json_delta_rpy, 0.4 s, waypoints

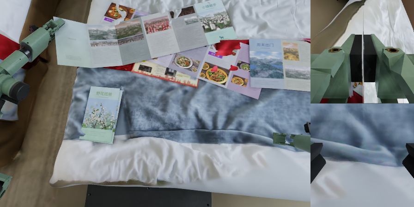R 399 -460 82, 25 -1 -97, -2 -100 1, 75. L 795 380 103, 90 -23 -37, 18 -58 80, 1. Camera 302 -70 734, 27 7 -96, 7 -100 -6

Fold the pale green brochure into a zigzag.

{"right": {"position": {"x": -0.2, "y": -0.3, "z": -0.2}, "rotation": {"roll": -0.1, "pitch": -0.1, "yaw": 0.0}}, "left": {"position": {"x": 9.4, "y": -2.1, "z": 32.0}, "rotation": {"roll": 14.7, "pitch": 4.6, "yaw": -5.5}, "grip": 0.00}}
